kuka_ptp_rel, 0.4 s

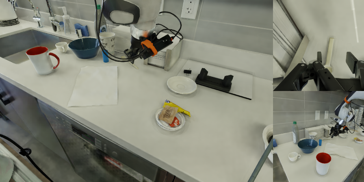R joints 1 24 -15 -118 55 145 -126, 632 -89 58, 32 32 -89, -91 37 -19, 49. Camera 66 -427 399, 67 40 -63, 51 -86 0

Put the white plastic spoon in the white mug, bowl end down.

PTP_REL {A1 0.22, A2 2.63, A3 0.81, A4 1.35, A5 2.62, A6 1.21, A7 -1.08}
GRIP(28.5)
